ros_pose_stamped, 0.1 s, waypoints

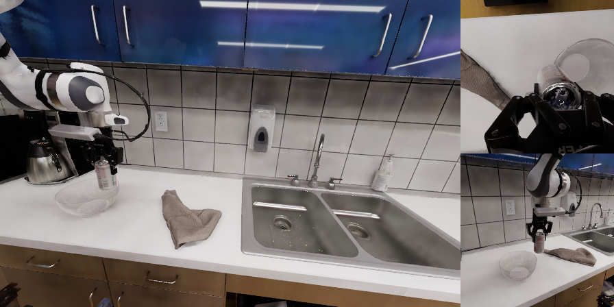R 539 140 189, 1 2 -100, 4 100 2, 58. Camera 34 -348 461, 95 7 -31, 9 -99 6
pose: {position: {x: 0.5392, y: 0.1397, z: 0.1893}, orientation: {x: 0.018, y: 1.000, z: 0.010, w: 0.007}}
gripper: {position: 0.0584}

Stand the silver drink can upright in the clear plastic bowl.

pose: {position: {x: 0.5548, y: 0.1971, z: 0.1878}, orientation: {x: 0.026, y: 1.000, z: -0.001, w: -0.001}}
gripper: {position: 0.0179}
